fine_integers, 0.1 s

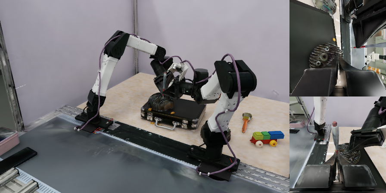R 162 -12 189, 3 100 -2, 100 -3 2, 4. L 227 19 146, -48 -72 -50, -77 7 64, 0. Camera -836 -459 670, 79 44 -42, 49 -87 0
16237,-1154,18893,-12422,-12250,-12338,439,22657,1871,14616,16514,-12942,978,0

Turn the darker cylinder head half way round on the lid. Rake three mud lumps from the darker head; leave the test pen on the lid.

15875,-1633,21296,-13246,-12004,-11607,0,22798,2028,17706,16279,-13792,2347,0
